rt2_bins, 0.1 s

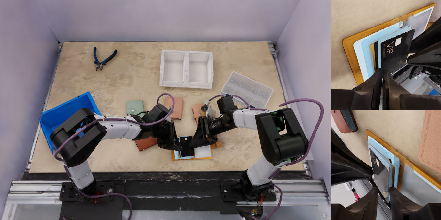R 186 -107 34, -8 80 -59, 3 -59 -80, 16. L 171 -46 31, 3 -66 -75, 6 -75 66, 0. Camera -162 10 959, 48 0 -88, 0 -100 0

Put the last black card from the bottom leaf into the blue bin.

0 127 129 130 133 128 129 206 128 128 128 128 128 128 255
